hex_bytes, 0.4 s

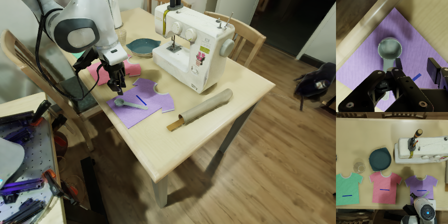R -193 487 514, 6 100 -1, 9 0 100, 42. Camera 552, 1 78 62, 100 -1 0

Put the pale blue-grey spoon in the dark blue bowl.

7AE6F182E8287F4862861
